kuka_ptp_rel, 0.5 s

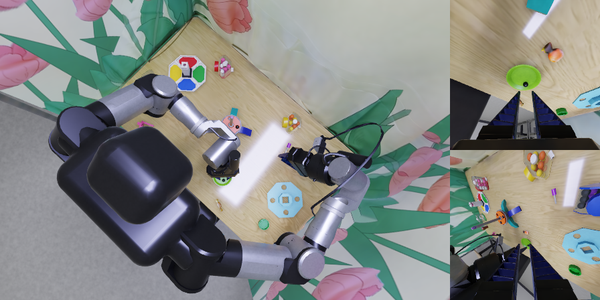R joints -48 -61 28 -74 -103 92 -77, 378 -236 190, -7 57 -82, 0 -82 -57, 22. L joints -66 12 -76 -89 68 73 -45, 182 -127 48, -18 -19 -97, 71 -70 0, 27. Camera 157 -153 1235, 9 8 -99, 68 -73 0

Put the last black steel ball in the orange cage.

R: GRIP(21.8)
L: PTP_REL {A1 1.31, A2 -1.37, A3 -1.37, A4 2.82, A5 -1.16, A6 -1.88, A7 1.21}
L: GRIP(27.1)
